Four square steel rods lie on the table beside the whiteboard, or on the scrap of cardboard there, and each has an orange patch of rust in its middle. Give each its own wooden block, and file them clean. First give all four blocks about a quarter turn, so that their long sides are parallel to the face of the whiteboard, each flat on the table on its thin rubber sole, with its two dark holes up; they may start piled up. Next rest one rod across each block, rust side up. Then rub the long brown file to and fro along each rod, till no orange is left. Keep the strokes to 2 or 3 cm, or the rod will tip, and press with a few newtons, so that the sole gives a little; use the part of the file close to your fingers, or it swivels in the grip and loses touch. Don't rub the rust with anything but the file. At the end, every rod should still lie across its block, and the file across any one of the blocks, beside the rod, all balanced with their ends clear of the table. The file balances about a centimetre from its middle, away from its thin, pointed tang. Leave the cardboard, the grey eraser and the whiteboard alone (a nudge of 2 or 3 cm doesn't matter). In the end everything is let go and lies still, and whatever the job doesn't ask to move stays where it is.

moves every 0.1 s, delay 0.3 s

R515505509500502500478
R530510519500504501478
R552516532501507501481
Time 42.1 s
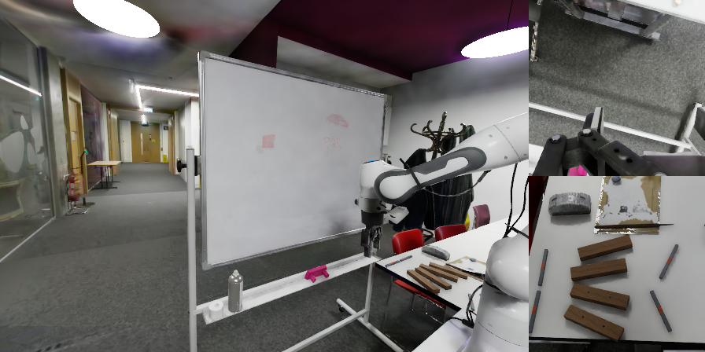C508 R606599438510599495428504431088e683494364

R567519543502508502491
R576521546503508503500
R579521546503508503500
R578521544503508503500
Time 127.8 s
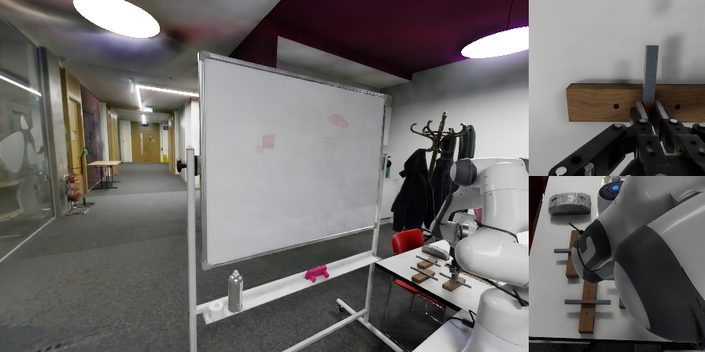C508 R751661504502600500412502452010e700516436

R499495499499500501522
R499490499499500501522
R499478499499500500521
R499467499500500500512
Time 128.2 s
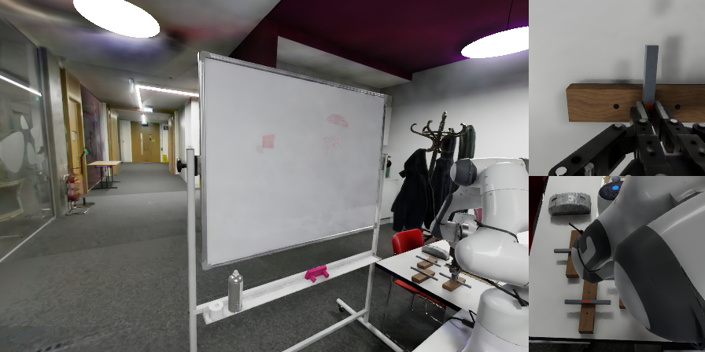C508 R751661504502600500412502452011e700516435

R516460504
R533456509
R554467516
R568480521
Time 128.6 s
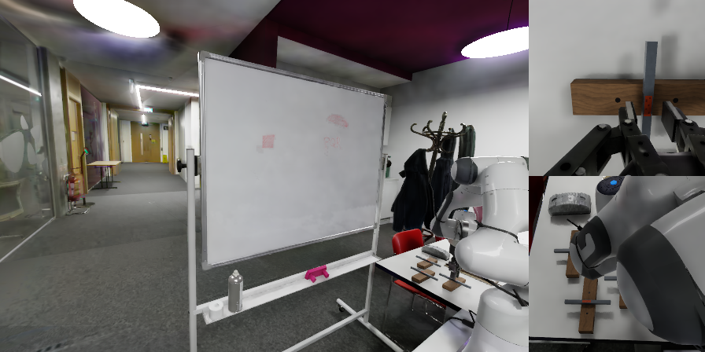C508 R752657505502600500412502452032e700515434

R575493526499497501500
R578503530499496501500
R579509534499495501500
R578511537499495501500
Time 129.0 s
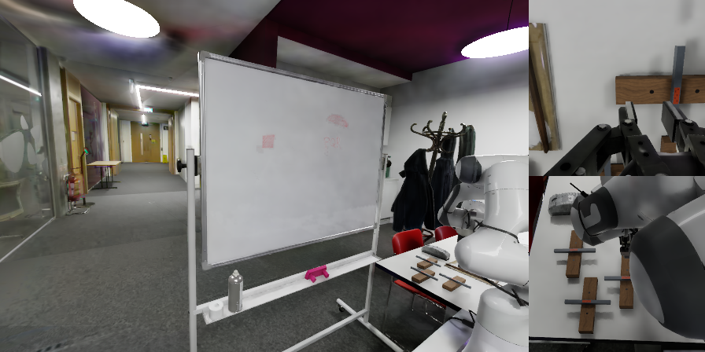C508 R766645509502600501411502455032e703515432

R567511535499495501500
R557510533500495501500
R536510526501495501500
R519509521501495501500
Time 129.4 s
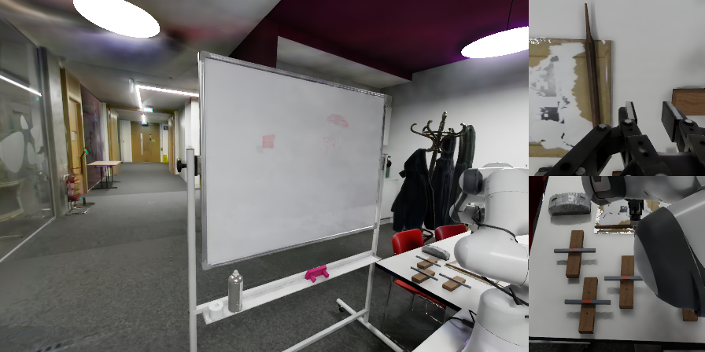C508 R788643515502600499411502454032e712526437

R507507515501496502500
R501505512501496502500
R499503510501496502500
R499503508501496502500
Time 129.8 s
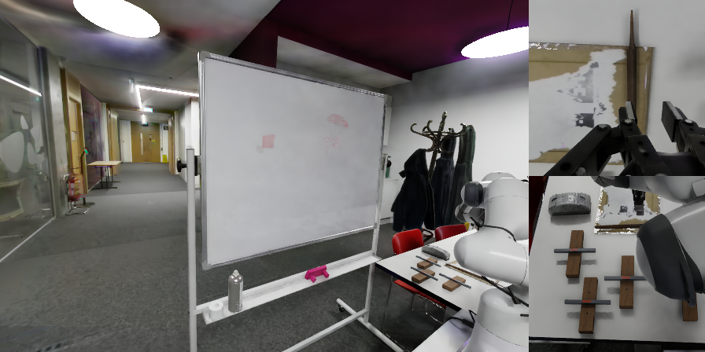C508 R800645519503600498412502453032e719537440

R498503507501497502500
R498503505
R499502503
hold
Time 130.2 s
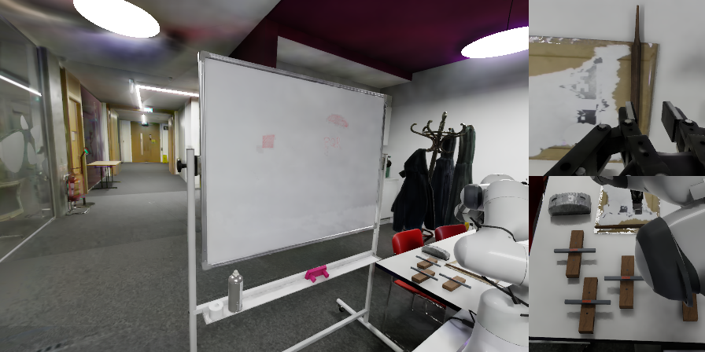C508 R800645521502600498413501451032e720540441

hold
hold
R500499498
R500499498
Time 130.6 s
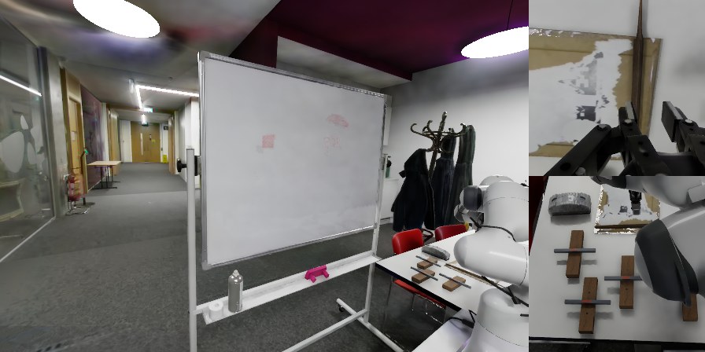C508 R800646522501600499413500450032e720541442

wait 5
R496508505
R492516511
R490534516
R489550520500501499500
R494553518
R500549516501503497500
R504536513502503497500
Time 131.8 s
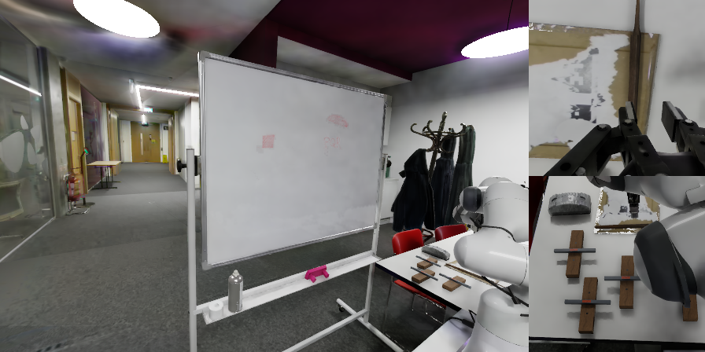C508 R797650523499600499414499449032e720544443

R507524511502503497500
R507512510502503497500
R507506509502503497500
R506503509502503497500
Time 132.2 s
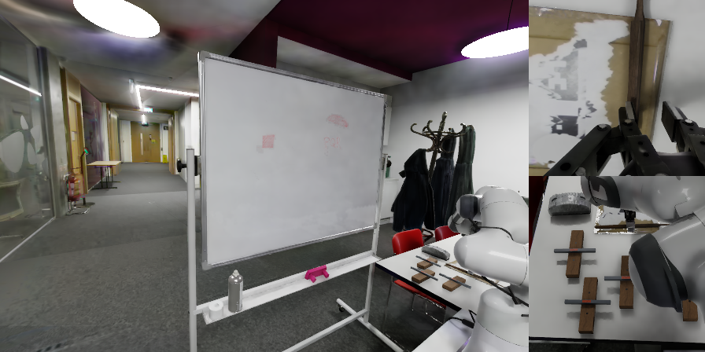C508 R795664525499600498414498449032e721551446

R506502508502503497500
R505503507502503497500
R505504506501503497500
R504504505501502498500
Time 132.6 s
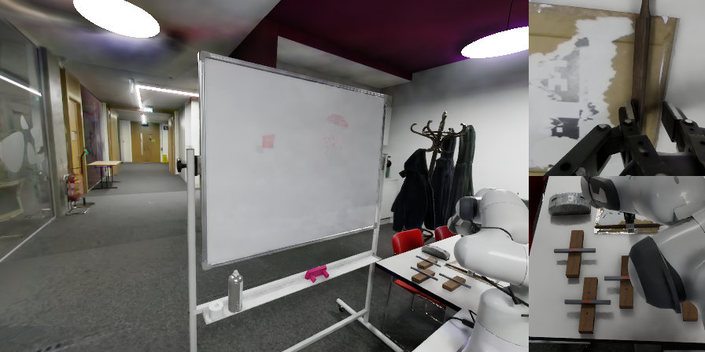C508 R795665526499600498414498449032e721553446

R502503504
R501502503
hold
hold
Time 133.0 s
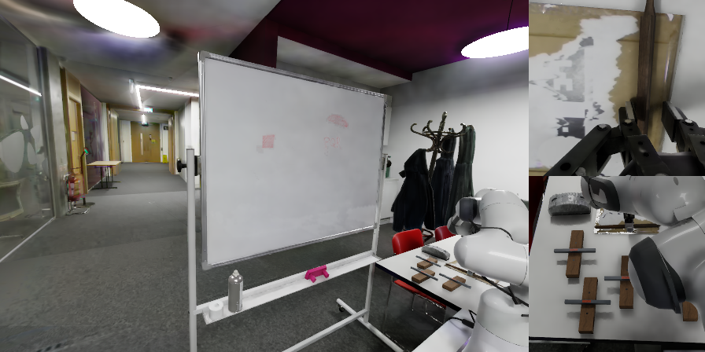C508 R796666527500600499413500451032e721554446

hold
hold
hold
R500500498
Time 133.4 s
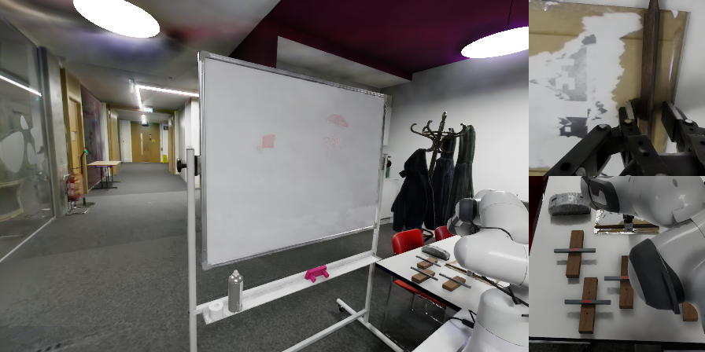C508 R796666528501600500413501451032e721555446

R501500498
R501500498
R501500498
R500500498
R500500498499500500468
R500499498499500500468
R500499498500500500472
R500499499500500500481
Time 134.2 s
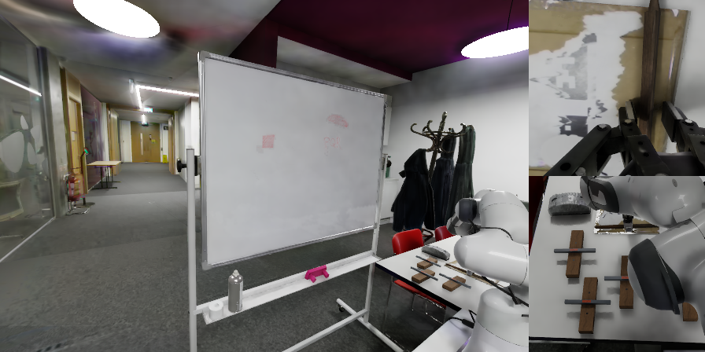C508 R796666528501600500413501451030e721555446

R500500499500500500489
R500500499500500500489
R500499499500500500489
R500500499
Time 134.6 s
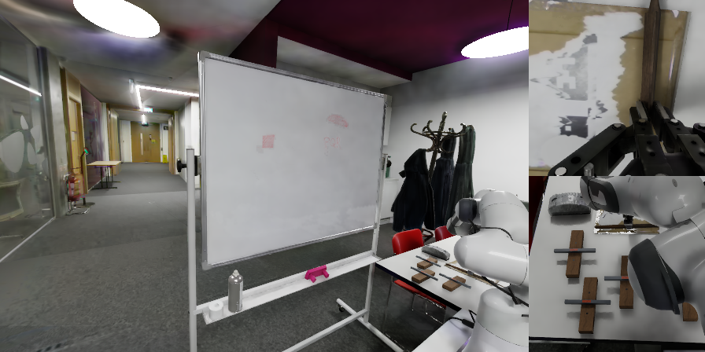C508 R797666528502600500413501451011e721554446

R500500499
R500499499
R500500499
R500499499
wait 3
R499486499
R499473499
R491458504500509500490
R482446508500518501490
R469452514499529502490
R459463518499536502490
R454478520499541502490
R453489520499543502490
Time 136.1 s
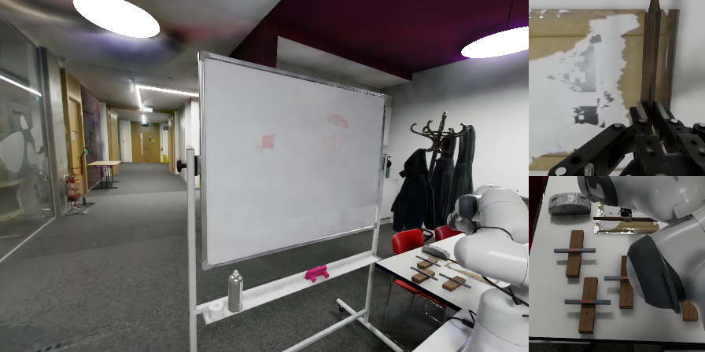C508 R797657530503600500408503460011e720550446

R455495520500544503490
R458496519500544503490
R459496519500544502490
R460495520500545502490
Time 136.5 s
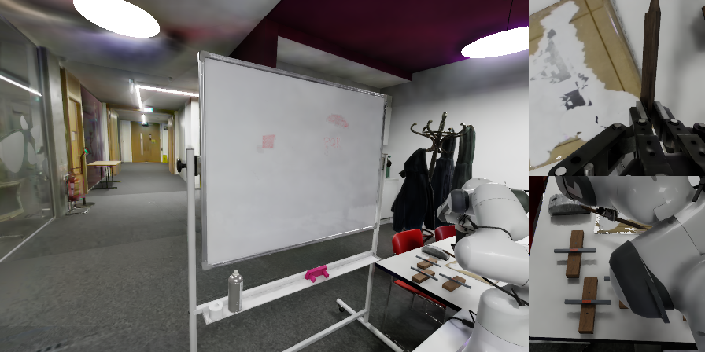C508 R786650537503600499400503500011e713545449

R459496521500545502490
R459497522500545502490
R459501522500544502490
R460506522500544502490
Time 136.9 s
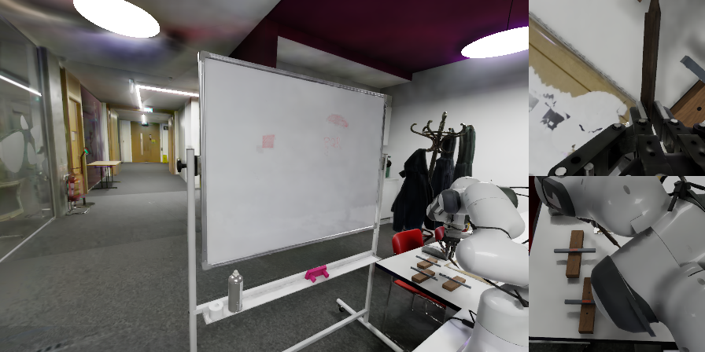C508 R775650543502600499410503544011e706545452

R469517517500534502490
R478527512500524502490
R488524507500514502490
R497516506501507501490
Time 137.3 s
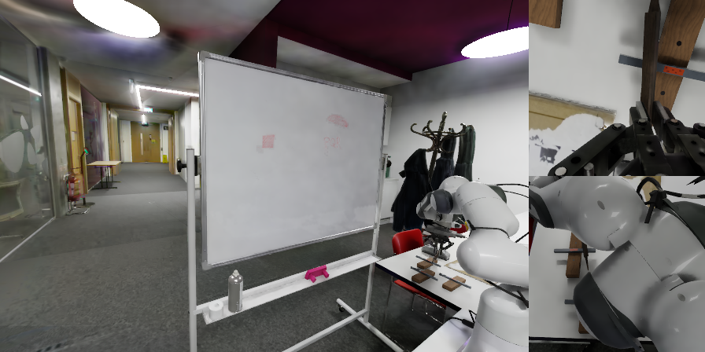C508 R764650549501600499438502579011e700545455

R500507507501503501490
R500501509
R499499510
R498499510
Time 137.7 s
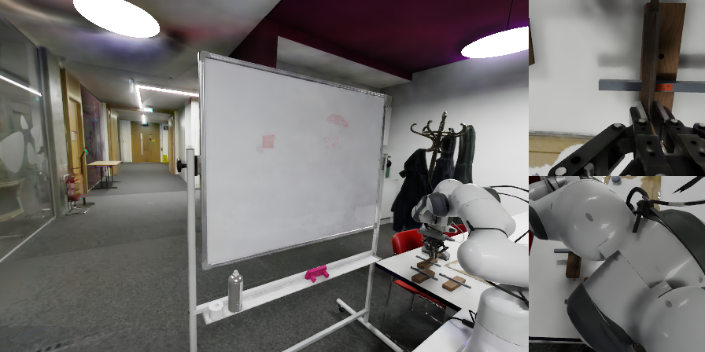C508 R760657549500600497451503587011e698548457

R498501508
R498502505
R499502502
hold
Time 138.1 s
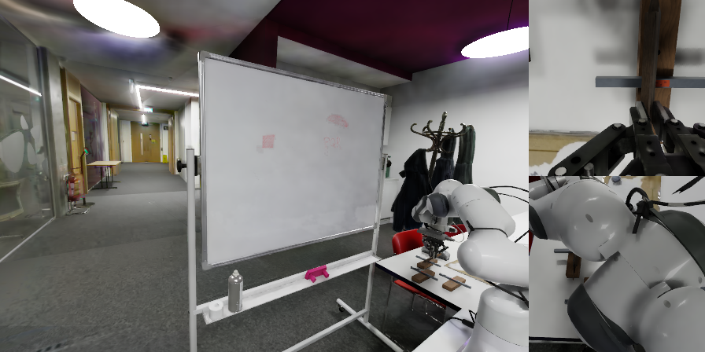C508 R760656551500600498451502587011e698549457

hold
R500498498
R500498498
R500499498
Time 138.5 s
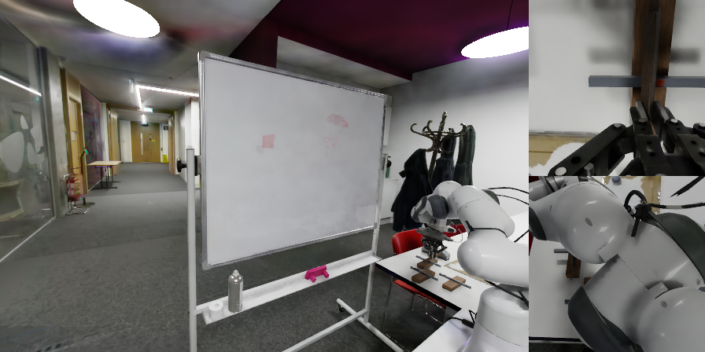C508 R759657552500600498451501587011e699551458

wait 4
R498501498
R497504497
R496507495
R495509494500501500490
R493511499
R491512505
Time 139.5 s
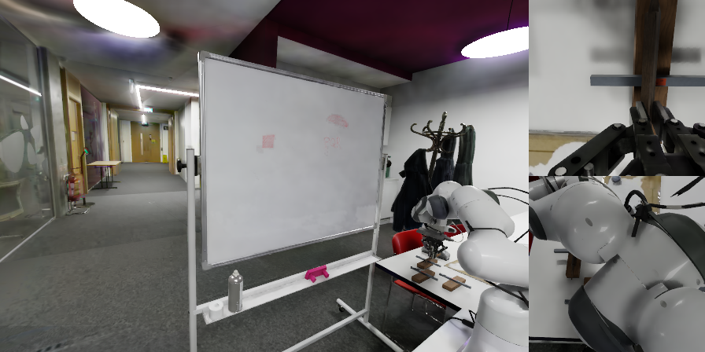C508 R760657552499600498452502587011e699551458

R488510515
R486508522
R494506513
R501507500
